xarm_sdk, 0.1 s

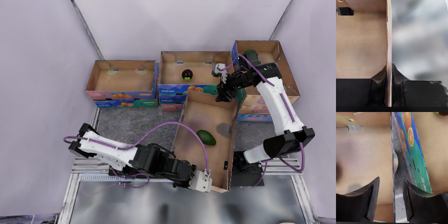R 275 -166 293, 22 66 -72, 94 -34 -3, 46. L -95 -18 243, -19 -71 -68, -95 29 -4, 4. Camera -180 47 955, 49 3 -87, -1 -100 -5
right.set_servo_cartesian([275.2, -165.6, 292.7, -177.7, -44.2, 68.6])
right.set_gripper_position(461)
left.set_servo_cartesian([-95.4, -17.5, 243.2, -176.9, -47.1, -109.4])
left.set_gripper_position(42)

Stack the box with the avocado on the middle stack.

right.set_servo_cartesian([278.3, -154.1, 280.7, -179.6, -47.4, 71.9])
left.set_servo_cartesian([-95.4, -17.7, 243.4, -176.9, -47.2, -109.5])
left.set_gripper_position(10)
